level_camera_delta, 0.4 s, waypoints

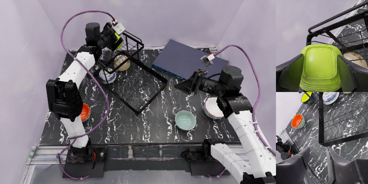R 167 563 373, -80 22 56, 58 57 59, 31. L -135 566 693, 53 26 81, 61 54 -58, 60. Camera 850, -2 86 51, 100 2 0

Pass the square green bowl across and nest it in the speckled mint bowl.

R479505496483490516499 L503464481495495483482
